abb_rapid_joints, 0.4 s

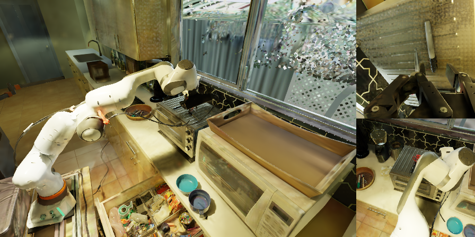R joints -16 40 15 -44 13 103 -88, 810 -29 330, 36 34 -87, -93 23 -29, 40. Camera 301 -810 822, 40 76 -52, 89 -46 0
MoveAbsJ [-16.3,39.6,15.0,-44.0,13.5,103.3,-87.5], vmax, fine, tool0;
g_MoveTo 39.9;

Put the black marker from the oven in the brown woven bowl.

MoveAbsJ [-15.1,41.6,13.9,-41.6,12.0,102.6,-87.6], vmax, fine, tool0;
g_MoveTo 39.7;
